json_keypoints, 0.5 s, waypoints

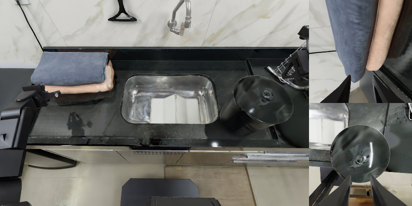R 458 -390 527, 20 2 -98, 10 -100 0, 33. L 534 581 306, 82 22 -53, -54 -5 -84, 36. Camera 132 35 931, 47 2 -88, 2 -100 -1
{"right": {"points": [433.9, -392.1, 644.9, 455.9, -364.1, 527.3, 461.0, -416.5, 527.5]}, "left": {"points": [435.5, 554.9, 370.0, 518.7, 579.9, 282.7, 548.6, 582.4, 329.7]}}

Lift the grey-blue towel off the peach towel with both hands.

{"right": {"points": [433.9, -392.1, 645.0, 455.9, -364.3, 527.4, 461.0, -416.3, 527.6]}, "left": {"points": [440.3, 549.6, 371.1, 524.9, 572.5, 284.5, 554.4, 574.7, 331.8]}}
